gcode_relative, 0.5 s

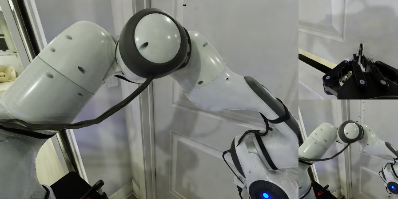R 610 -490 270, 88 -22 -43, 44 4 89, 19. Camera 9 -319 738, 75 53 -40, 57 -82 -3

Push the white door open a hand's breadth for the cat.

G91 G1 X3.5 Y-1.1 Z0.3 A-0.3 B0.0 C-0.2 S0.2
